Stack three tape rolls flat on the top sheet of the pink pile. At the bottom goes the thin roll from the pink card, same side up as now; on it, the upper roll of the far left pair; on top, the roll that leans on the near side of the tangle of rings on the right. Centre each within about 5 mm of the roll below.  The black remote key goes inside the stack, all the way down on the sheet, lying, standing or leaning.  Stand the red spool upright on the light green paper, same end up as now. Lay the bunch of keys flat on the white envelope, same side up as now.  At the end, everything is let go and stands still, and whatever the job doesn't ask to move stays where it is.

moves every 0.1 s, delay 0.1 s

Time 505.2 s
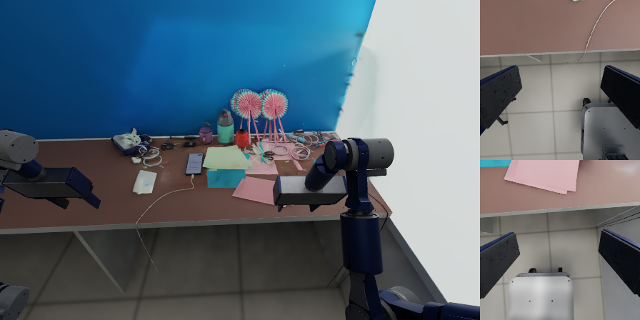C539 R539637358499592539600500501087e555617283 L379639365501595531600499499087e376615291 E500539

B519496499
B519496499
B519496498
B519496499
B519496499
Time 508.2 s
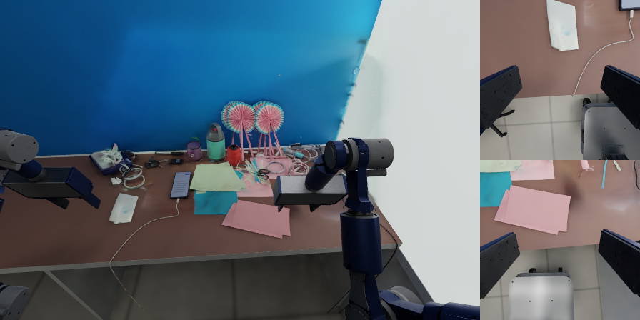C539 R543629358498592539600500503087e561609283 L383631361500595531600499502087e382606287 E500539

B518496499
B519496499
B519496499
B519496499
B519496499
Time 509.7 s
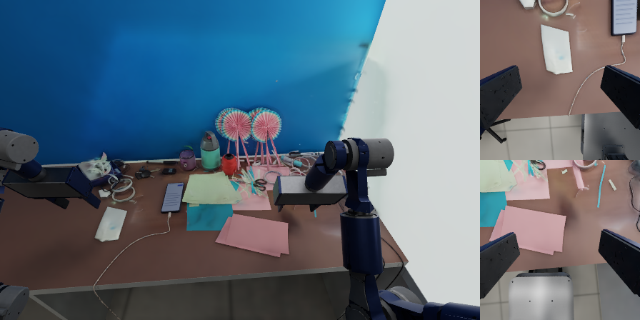C538 R541634362499592539600500502087e558614287 L381636367501595531600499501087e379612293 E500539

B518496499
B518496498
B518496498
B519496499
B519496499
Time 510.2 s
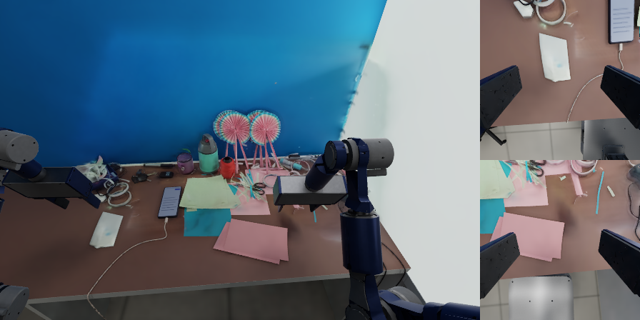C539 R540635362499592539600500503087e558615287 L381638366500595531600499501087e379613291 E500539

B519496499
B519496499
B518496499
B518496499
B518496499
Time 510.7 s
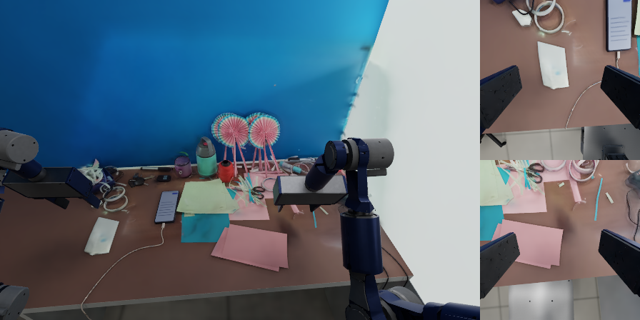C539 R540633357499592539600500502087e557613283 L380636362501595531600499501087e378611288 E500539

B519496499
B519496499
B519496498
B519496498
B519496499
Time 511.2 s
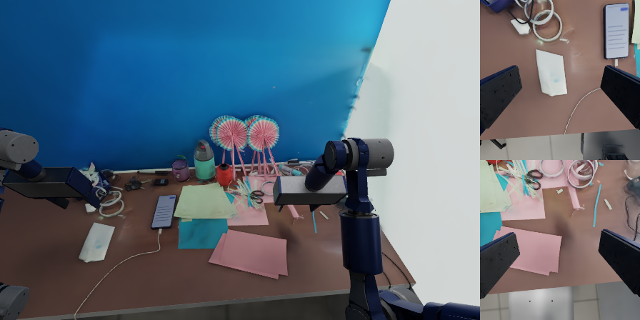C539 R540636360499592539600500502087e557617285 L381639365501595531600499501087e378614290 E500539

B519496499
B518496499
B518496499
B518496499
B518496499
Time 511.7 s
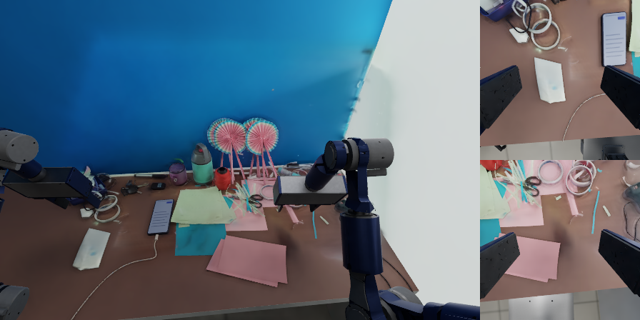C539 R542633360499592539600500502087e559613285 L382635365501595531600499501087e380611290 E500539

B519495498
B519495499
B519496499
B519496499
B519496499
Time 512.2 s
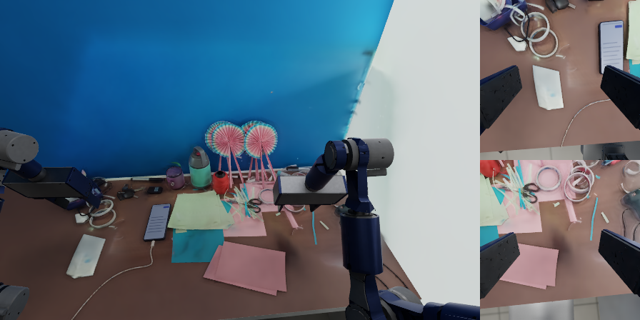C539 R543636357499592539600500502087e560616282 L383638362501595531600499501087e381613287 E500539

B519496499
B519496498
B518496498
B518496499
B518496499
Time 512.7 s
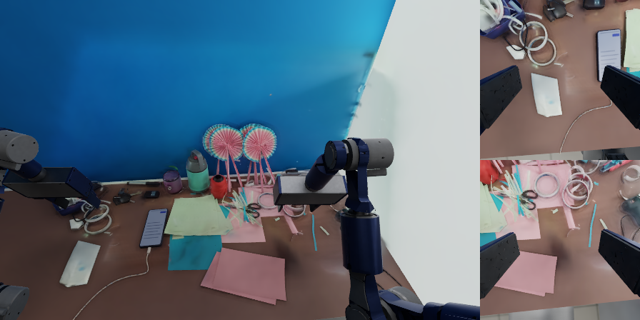C539 R537628359499592539600500502087e555609285 L378631364501595531600499501087e376606289 E500539

B519496499
B519496499
B519496499
B519496499
B518496499
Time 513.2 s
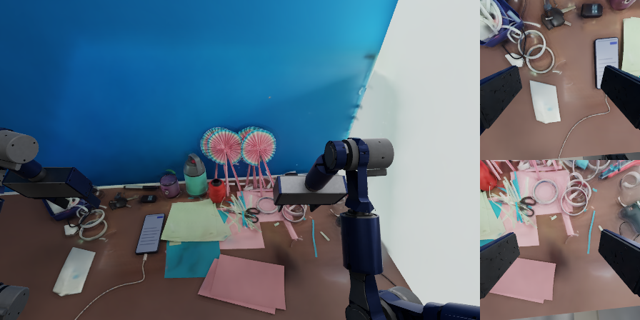C539 R545634360499592539600500502087e562614285 L386637365501595531600499500087e383612291 E500539

B518496499
B518496499
B519496498
B519496498
B519496498
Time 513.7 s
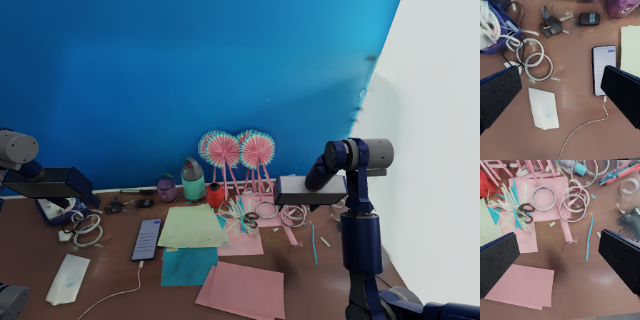C539 R541632357499592539600500502087e558612282 L381635362501595531600499500087e379610288 E500539

B519496499
B519496499
B519496499
B518496499
B518496499
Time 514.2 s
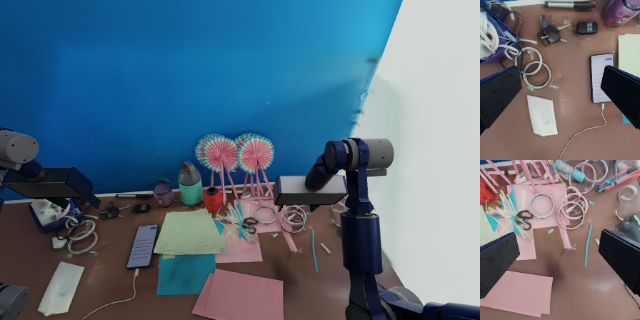C539 R543636360499592539600500502087e561616285 L384638364501595531600499501087e382614289 E500539

B518496499
B519496499
B519496499
B519496499
B519496499
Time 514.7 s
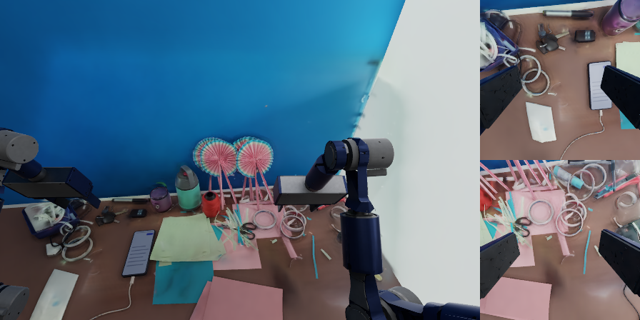C539 R543630361498592539600500503087e561610286 L383632364500595531600499502087e382607290 E500539

B514496499
B509497499
hold
hold
hold
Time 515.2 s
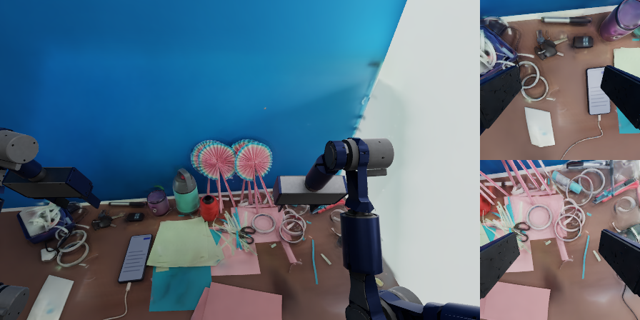C539 R541635358499592539600500502087e558615283 L382637363501595531600499501087e380612289 E500539

hold
R498503501498503501500 L498504502499496500500
R497507502497507502500 L497507505498492499500
R494514506495516504486 L493515511496483497500
R491520509494523506486 L490523515495475496500
R488523510493526507482 L489526517494471495500
R488525510492528508485 L489527518494470495500
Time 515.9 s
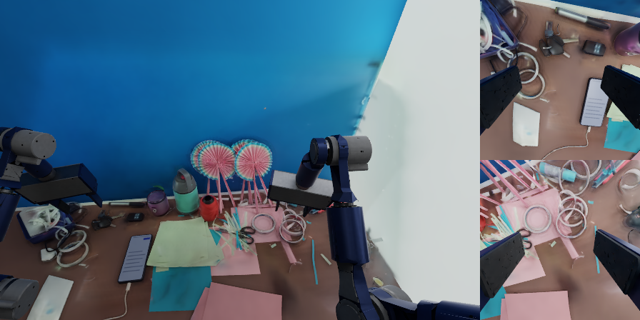C539 R539642361502595531596506474071e553610284 L378646367497597523595496531087e384611292 E500539

R488524511492528508481 L489527519494470495495
R487524511492528508486 L489527520494470495495
R487525511492528508482 L489526519494470495500
R488525511492528507485 L490526517494470495500
R489524511492528507482 L493529513496480497500
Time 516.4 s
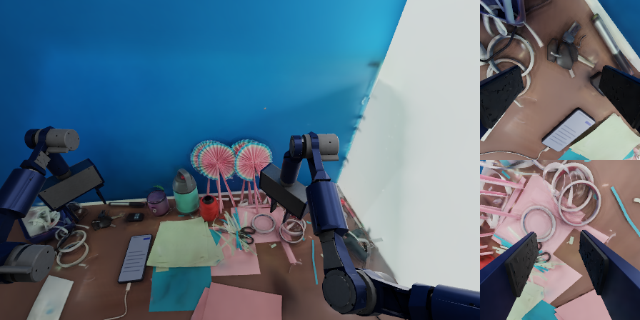C539 R532656367501599515566511426042e547599289 L372661376497600509562495578083e389601301 E500539

R490524510492528508486 L495531511499491498500
R493528508495517505491 L497525506500496499500
R495532507498507502495 L499516503
R497525503 L500507502
R500516502
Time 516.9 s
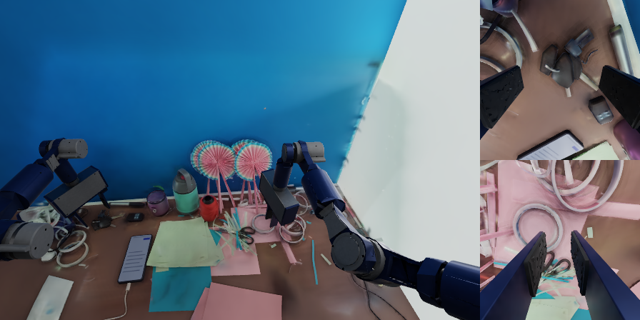C539 R528670371496600506538507408025e551591298 L370674379499600506550495587083e390593306 E500539

R500507502
hold
hold
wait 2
R500509499 L500508501
R499517498500500499500 L500517501500499500500
